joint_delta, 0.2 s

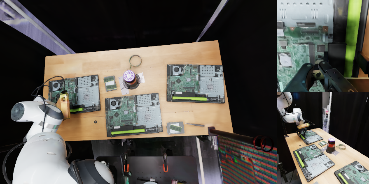R joints 44 46 14 -94 -21 142 -36, 395 572 30, 7 2 -100, -97 -25 -8, 55. Camera 424 58 861, 16 10 -98, 13 -99 -8

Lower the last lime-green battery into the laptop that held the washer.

R502502501509500492498500
